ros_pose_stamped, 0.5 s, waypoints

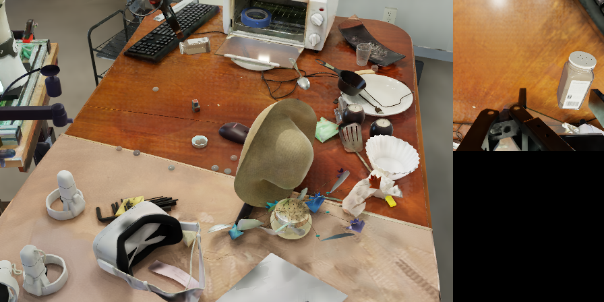R 503 271 116, 36 7 -93, -23 97 -2, 69. Camera 560 -1400 1009, 5 76 -65, 100 -6 0
pose: {position: {x: 0.5033, y: 0.2710, z: 0.1159}, orientation: {x: -0.115, y: 0.975, z: 0.013, w: 0.188}}
gripper: {position: 0.0693}

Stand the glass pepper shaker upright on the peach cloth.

pose: {position: {x: 0.5102, y: 0.3190, z: 0.0985}, orientation: {x: -0.096, y: 0.972, z: 0.016, w: 0.213}}
gripper: {position: 0.0696}
